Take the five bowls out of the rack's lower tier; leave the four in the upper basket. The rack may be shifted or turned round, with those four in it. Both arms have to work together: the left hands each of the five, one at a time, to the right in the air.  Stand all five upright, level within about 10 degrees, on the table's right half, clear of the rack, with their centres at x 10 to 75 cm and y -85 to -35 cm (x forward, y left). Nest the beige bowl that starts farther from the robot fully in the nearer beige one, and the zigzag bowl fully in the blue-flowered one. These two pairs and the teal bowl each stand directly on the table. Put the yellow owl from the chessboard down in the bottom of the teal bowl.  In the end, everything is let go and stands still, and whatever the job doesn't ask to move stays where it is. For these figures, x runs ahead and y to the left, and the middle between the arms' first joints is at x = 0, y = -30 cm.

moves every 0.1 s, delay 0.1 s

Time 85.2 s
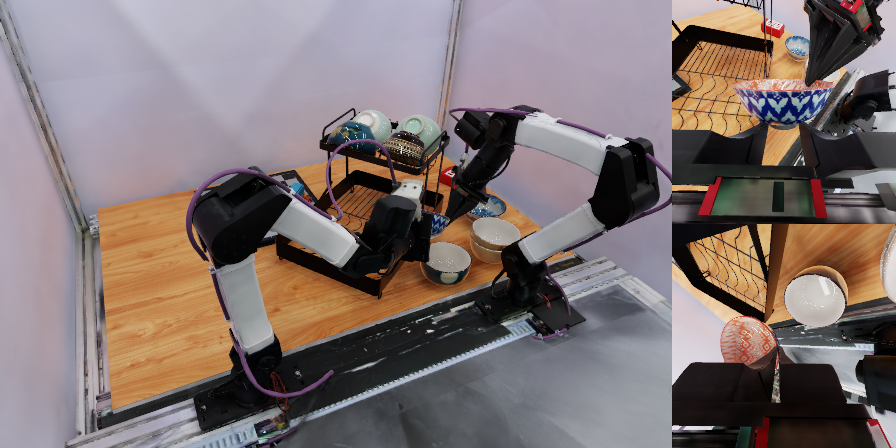C535 R564651468453588498586545475004 L547654459545528584589487457050

R497497500 L498503500500499502519
R497498501 L499503499
R497498501 L500503499
R497498501 L500503499
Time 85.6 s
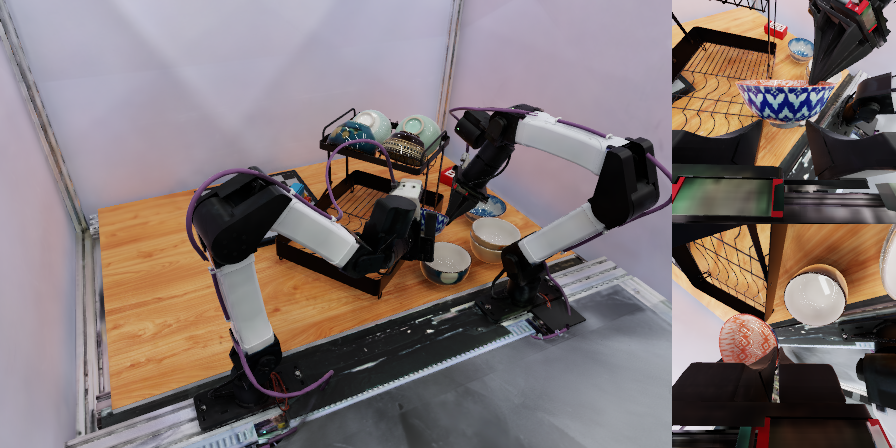C535 R564650467453588497586545474004 L546654460544528586590487458070

R498499501 L501503498
R498499501 L489508491498501501500
R498499501 L477513482497500502500
R499500502 L473515480497499502500
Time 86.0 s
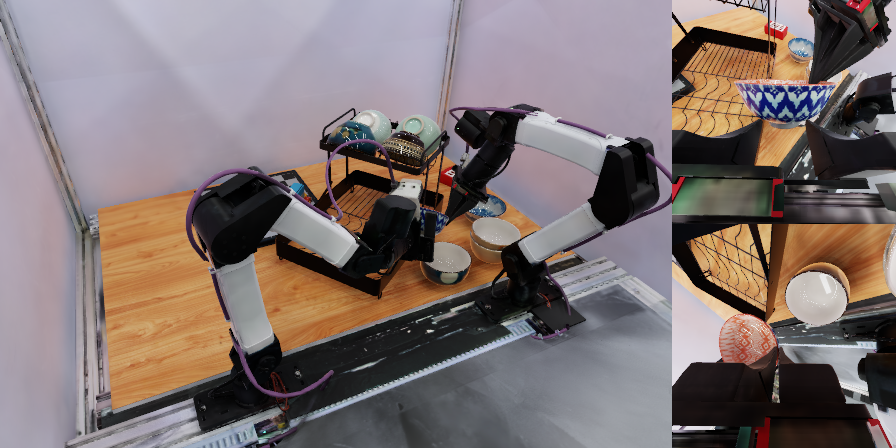C535 R564650467452588497585545474004 L544655458543529585590488458070

R508499505503502500498 L466513488495498502500
R517499509505504498498 L463511500494497502500
R521499509505505497498 L463513505493497503500
R526499508506505495498 L459515511491496504508
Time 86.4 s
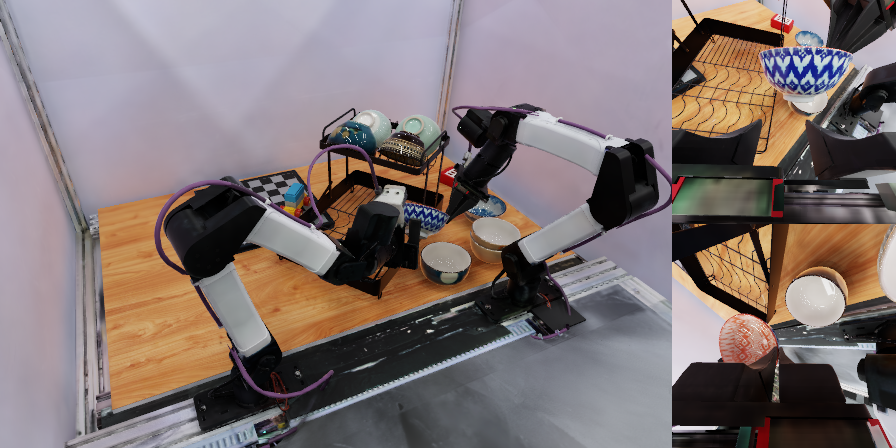C535 R565650469452588500584546471004 L536655456541530586591488461070

R530500506506504493498 L462516513490497504508
R529501505506504492498 L466517511490499504507
R532502506506504491498 L466516513490499504500
R533502506506504490498 L467513515490500504500
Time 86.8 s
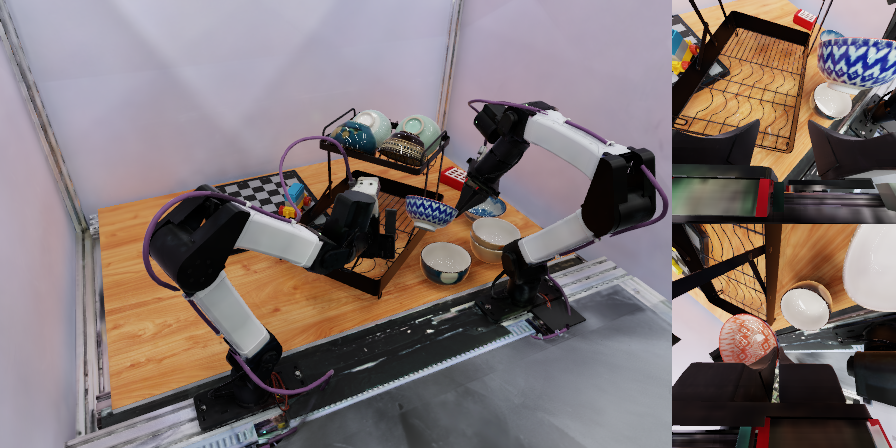C535 R571649473453588508582546467004 L523656463534536587594487469078

R532503505506504491498 L472511514491501504500
R532503506506505490498 L472507518491501503500
R533503505506504490498 L475500521492502502500
R531503504505504490498 L478497522493502502500
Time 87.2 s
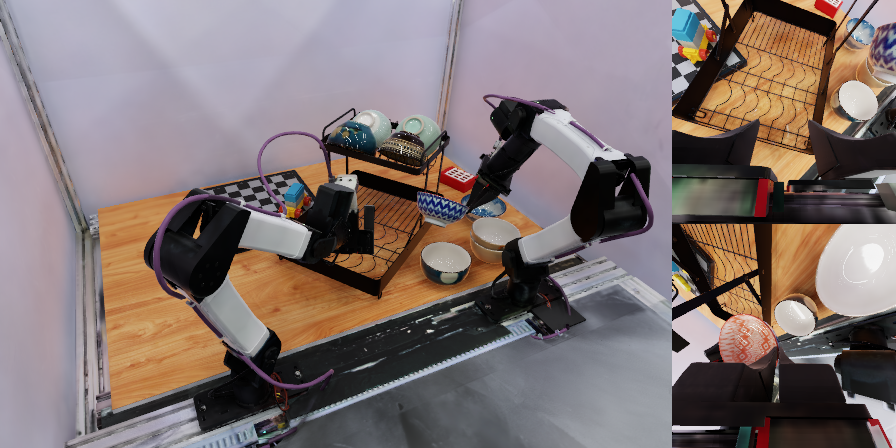C535 R578648477458589516582545464004 L512659468528544585596487475078

R532503506505504490498 L476500523493501502500
R531503506505504489498 L476505521491502503500
R529503505504504490498 L476506519491502503500
R530503506505505489498 L474504521491501503500
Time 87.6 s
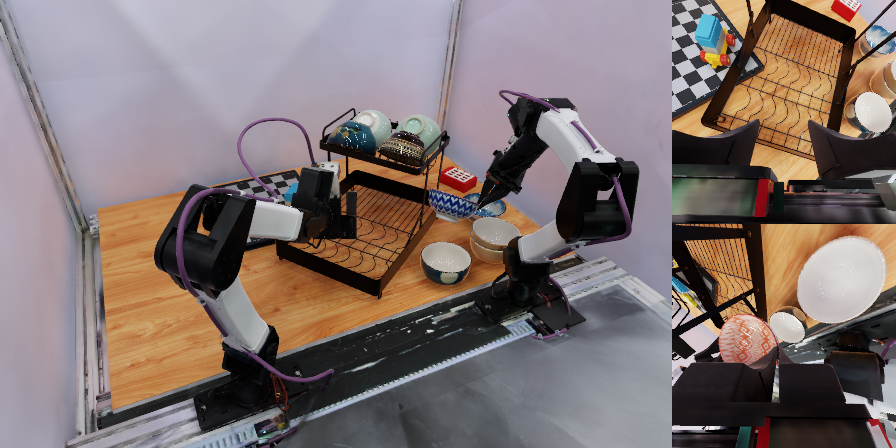C535 R585648481464590524581543460004 L502658476524549584597487480078

R531503507505505489498 L473503521491501503500
R529503507505505490498 L475504519492501502500
R529502510505506489498 L472505519491500502500
R529501513506506489498 L471506518491501502500
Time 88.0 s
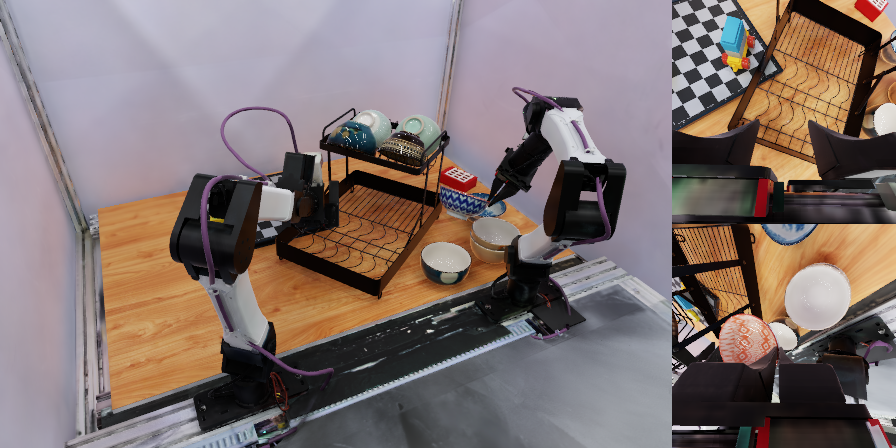C535 R592649484471591531579541455004 L492658484519555581598488485078

R528501513506506489498 L473504518491501502500
R529501516507507489498 L470504518491500502500
R530502518507508489498 L469505517490500502500
R528502518506507489498 L472505515491500502500
